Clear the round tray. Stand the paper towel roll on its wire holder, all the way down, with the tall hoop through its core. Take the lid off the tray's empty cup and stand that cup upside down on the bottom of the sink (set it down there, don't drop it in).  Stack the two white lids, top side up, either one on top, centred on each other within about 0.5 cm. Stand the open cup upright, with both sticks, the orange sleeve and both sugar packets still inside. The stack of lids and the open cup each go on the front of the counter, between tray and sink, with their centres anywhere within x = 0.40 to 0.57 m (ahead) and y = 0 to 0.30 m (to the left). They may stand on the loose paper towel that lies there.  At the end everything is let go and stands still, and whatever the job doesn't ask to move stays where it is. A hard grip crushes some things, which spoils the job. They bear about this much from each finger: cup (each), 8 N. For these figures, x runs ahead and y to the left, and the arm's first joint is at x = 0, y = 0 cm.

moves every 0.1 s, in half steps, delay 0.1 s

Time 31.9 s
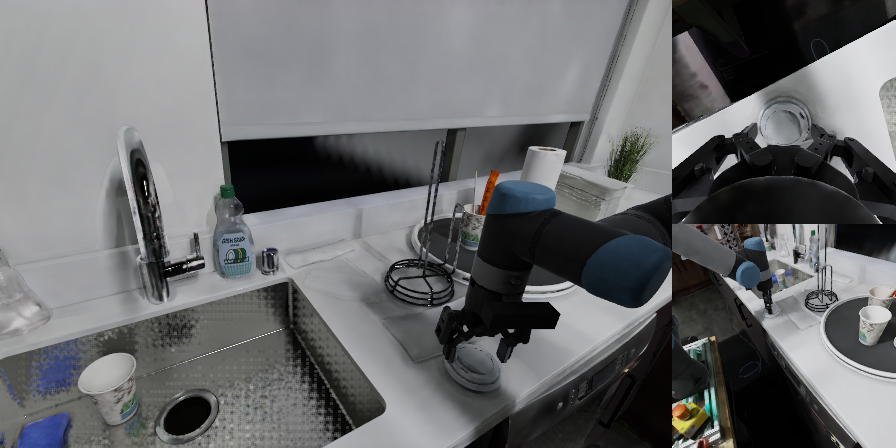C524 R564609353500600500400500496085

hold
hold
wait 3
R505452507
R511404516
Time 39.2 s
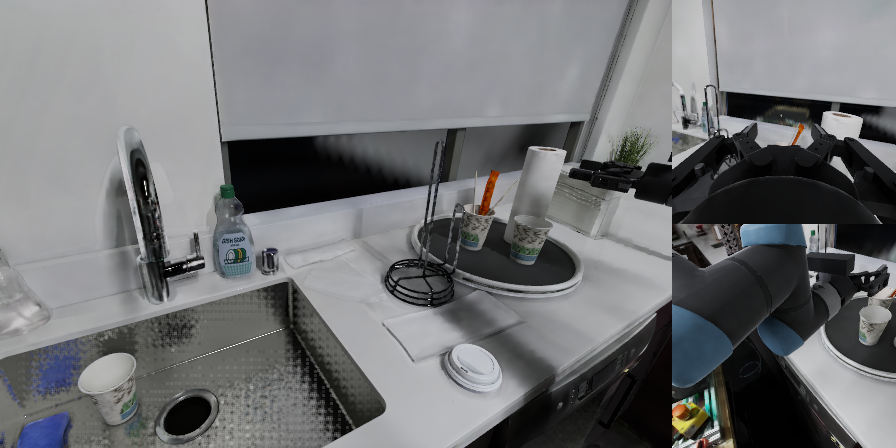C524 R636542429432499573573495568085

R526502508498508502500
R515498506
R509496503
R506496501
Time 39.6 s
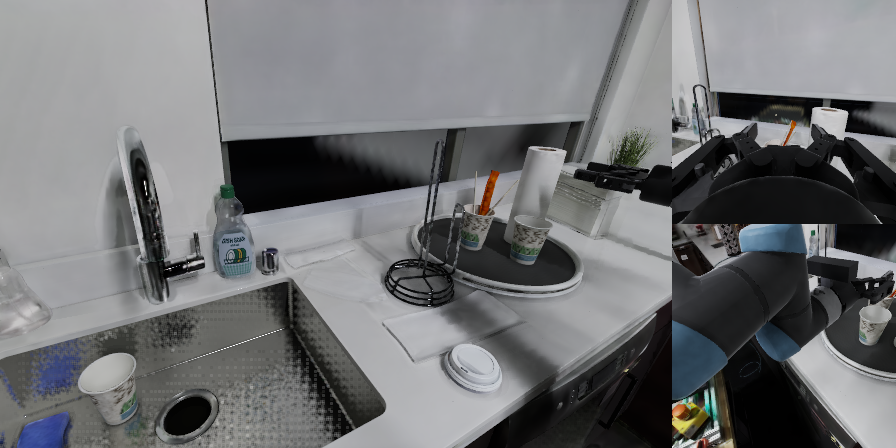C524 R640543430436499577577497564085

R504498501
R502498500
hold
hold
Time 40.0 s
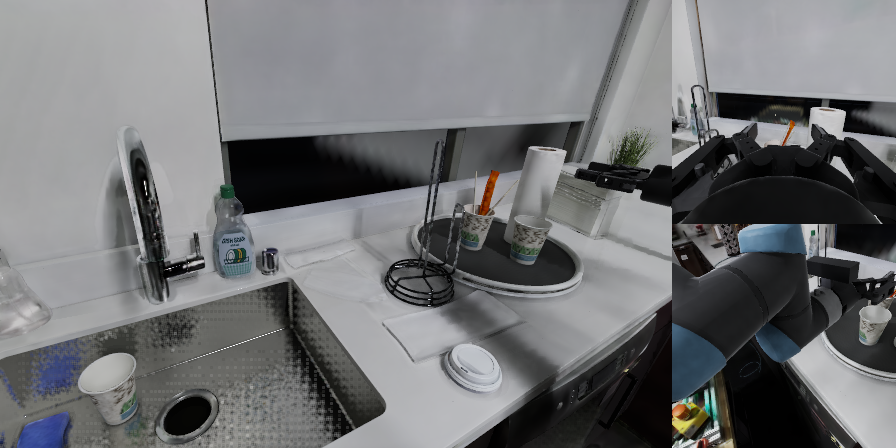C524 R641543431436499577577497564085

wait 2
R498498502
R498500514500506500500
R499502533500514500500
R500502553500526500500
R503504570500536502500
R508508584498544502500
R511510591498550502500
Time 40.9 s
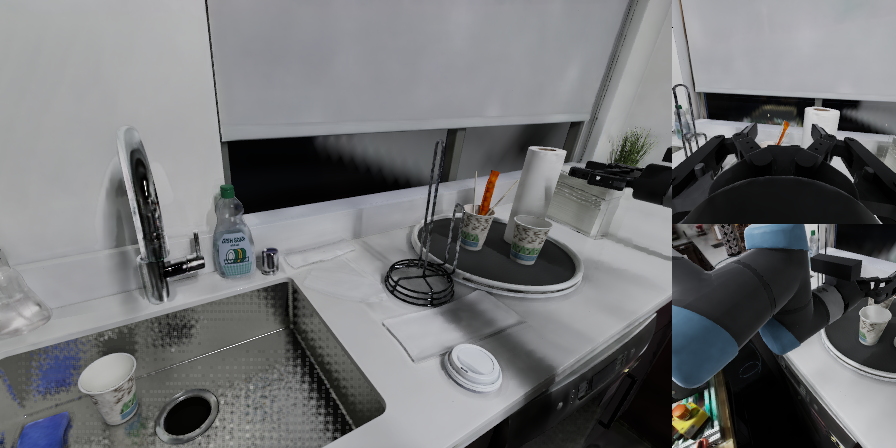C524 R641543437445498584584497555085

R513514591498556502500
R516516587498558502500
R519518578498560502500
R519518566496558503500
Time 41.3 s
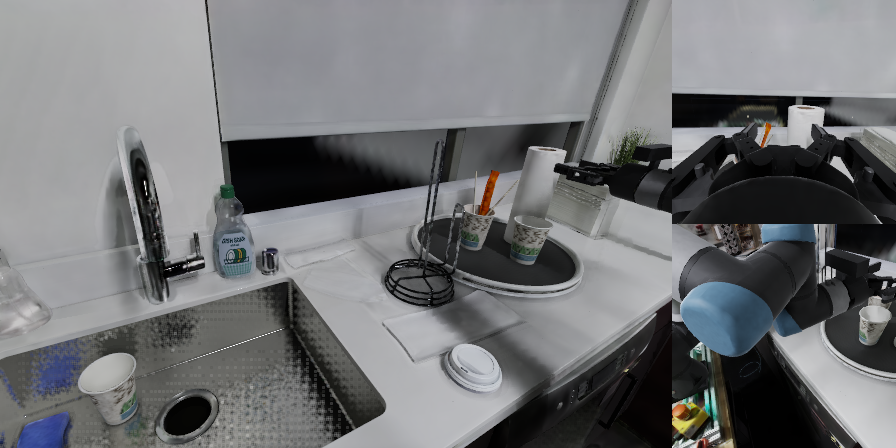C524 R642544446463499593593499537085

R519518554496554503500
R517516540496548501500
R513514530498540500500
R509510521498530500500
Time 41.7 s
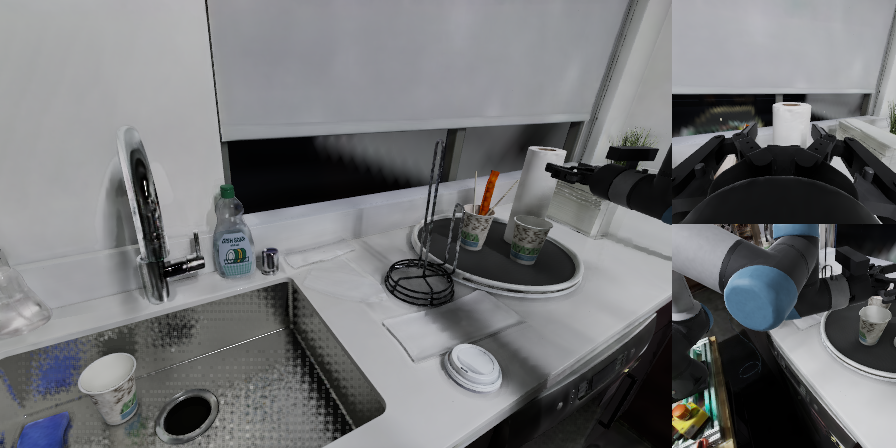C524 R645547453488500599599500512085

R506508513500518500500
R502504510500510500500
R499502508
R499502506
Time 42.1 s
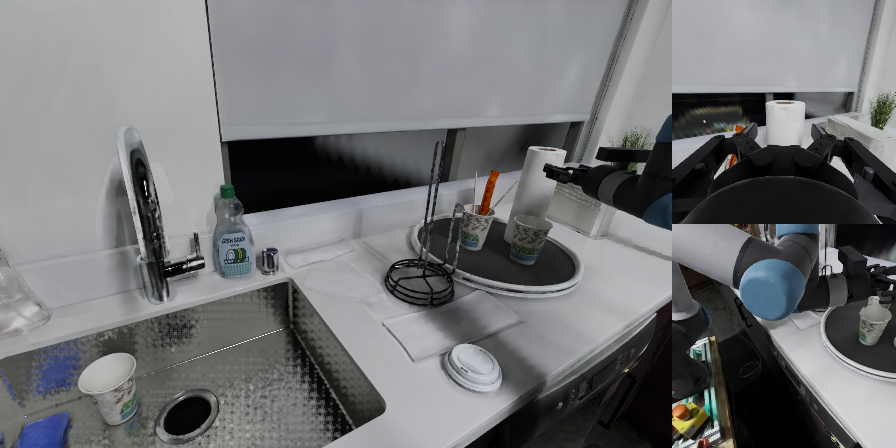C524 R646548454495500600600500505085

R499500506
R499500506
R499500504
hold
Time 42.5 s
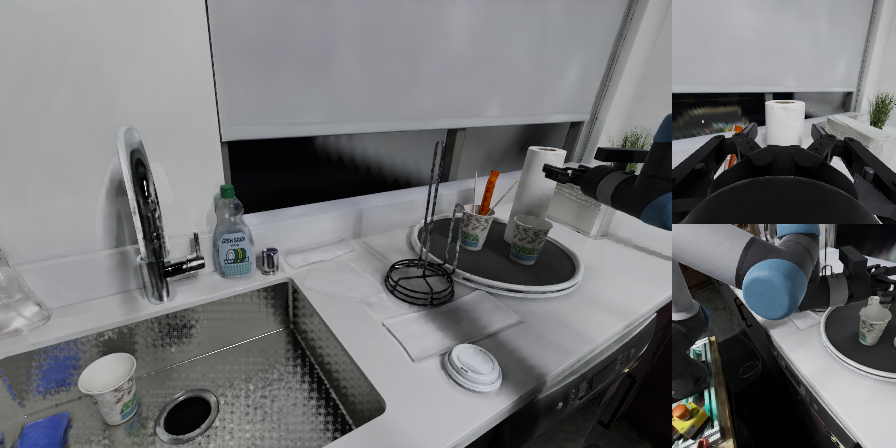C524 R646548454496500600600500504085

hold
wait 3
R500498512
R502498524
R502500534
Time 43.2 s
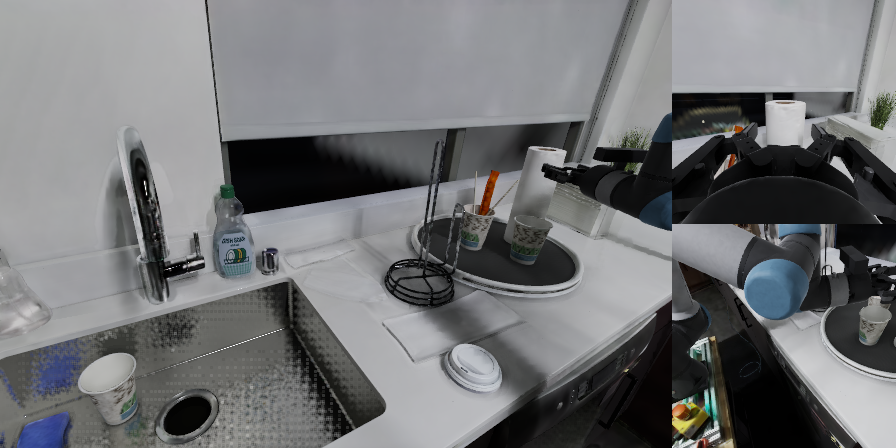C524 R646548455496500600600500504085

R503500542
R503502546
R502502548
R502502550
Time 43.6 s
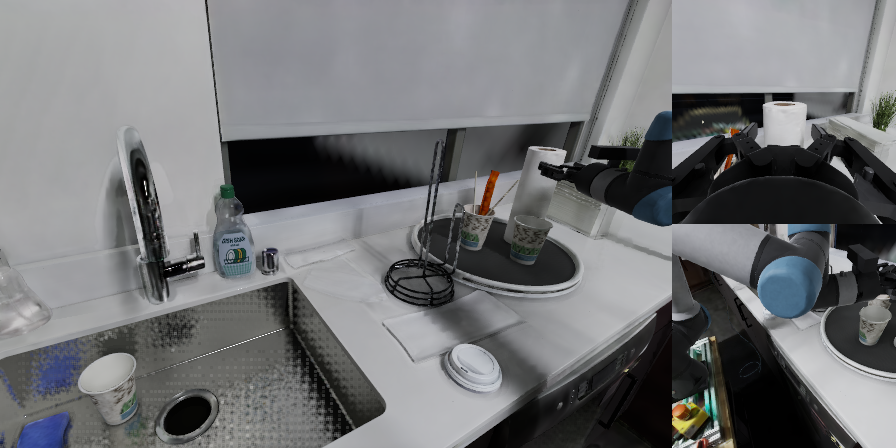C524 R646548460496500600600500504085

R501502546
R501502546
R501502546
R500502547
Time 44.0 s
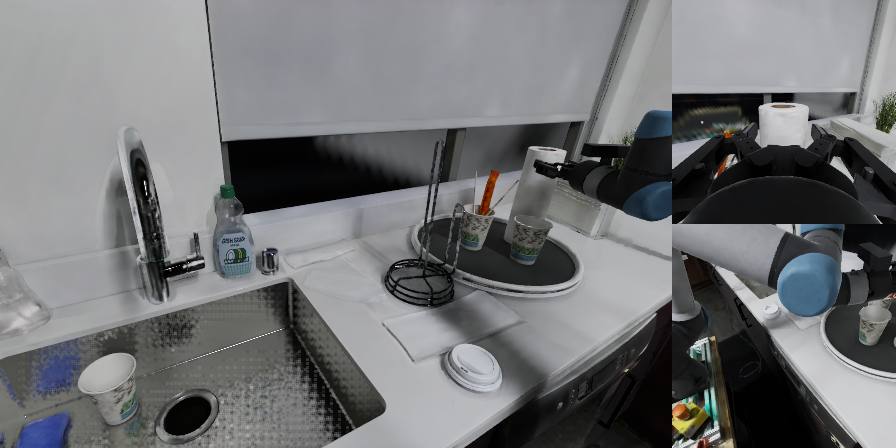C524 R646548465496500600600500504085

R500502549
R498502549
R498502549
R498502549
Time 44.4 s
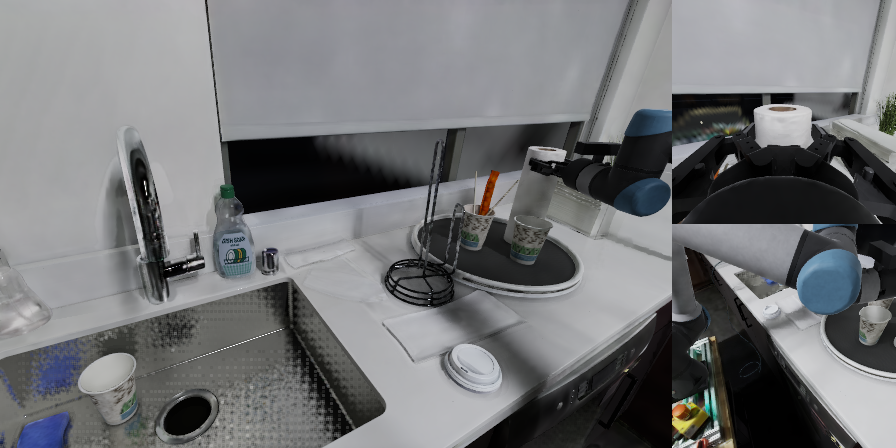C524 R646548471496500600600500504085

R497502545
R499502533
R500502522
R500502512500500500465
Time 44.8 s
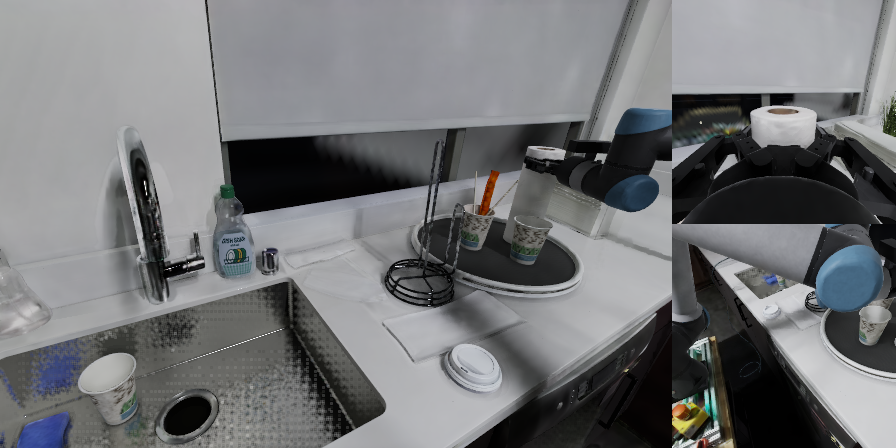C524 R646548477496500600600500504085

R501502506500500500465
R500502502500500500465
hold
R500500500498500500472
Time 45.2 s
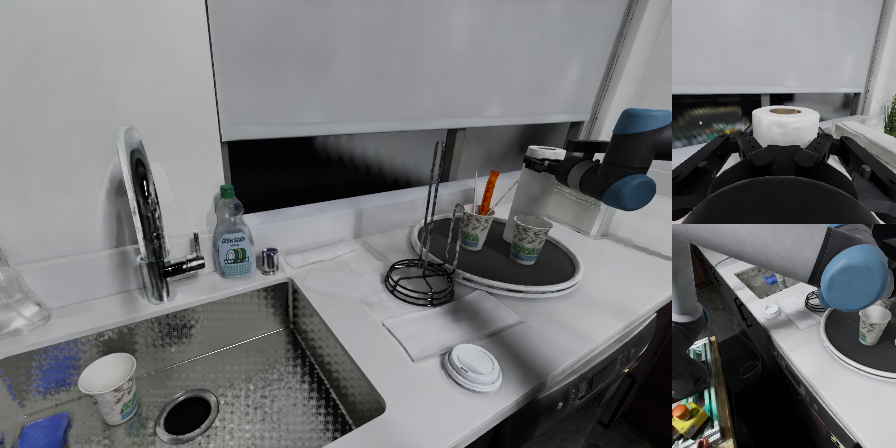C524 R646548477496500600600500504078

R500500500498500500472
R500500500498500500472
hold
hold
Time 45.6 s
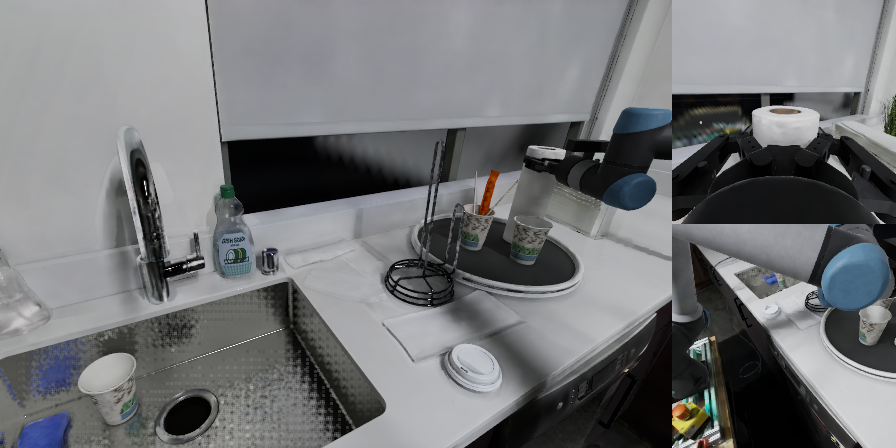C524 R646548477496500600600500504078

hold
hold
R500454498
R499406496
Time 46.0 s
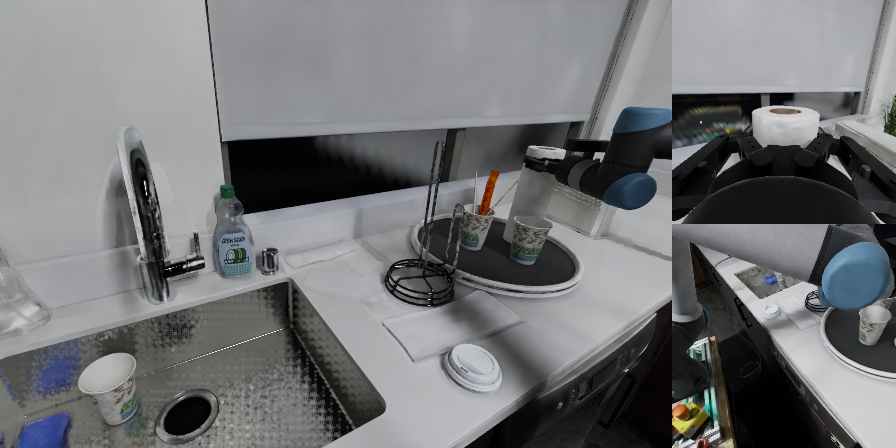C524 R646548477496501600600500504078

R497362480
R494328462
R494356462
R494350450
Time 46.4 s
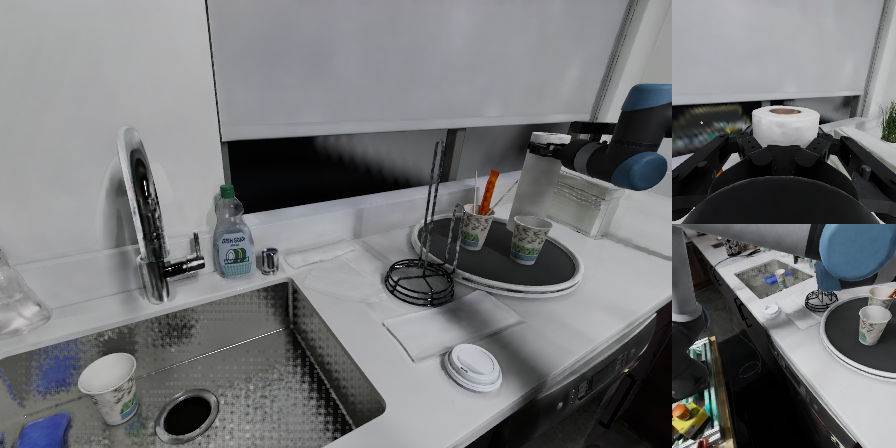C524 R645533475496502600600501504078

R494346440
R493332430
R495362442
R494354438
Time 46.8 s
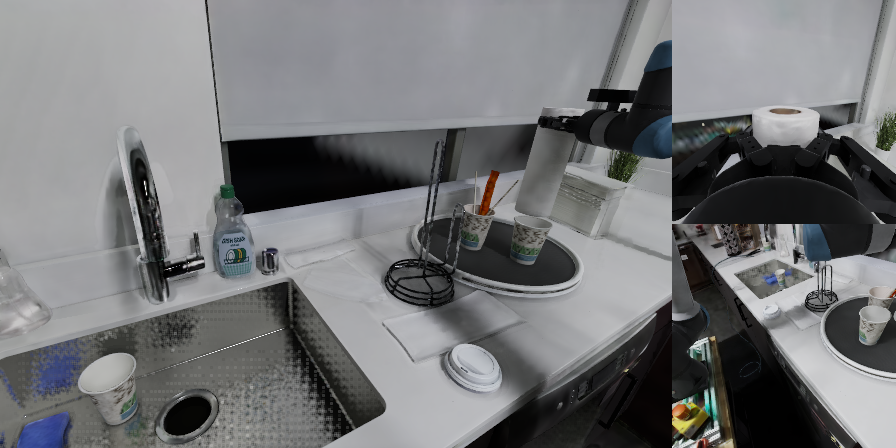C524 R644517469495502600600501505078

R495348434
R494332428
R496362440
R496354436
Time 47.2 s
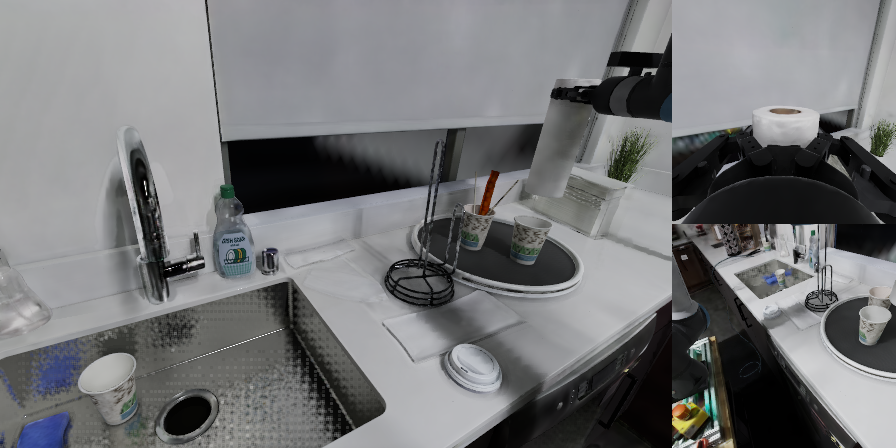C524 R643500462495502600600501505078

R493348432
R492334426
R494364440
R494356436
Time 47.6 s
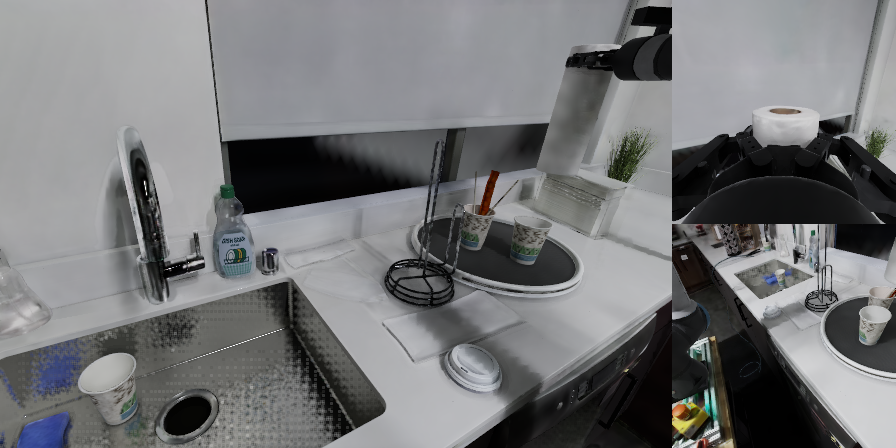C524 R642484455495502600600501505078

R496394452
R498422464
R500448476
R501468484
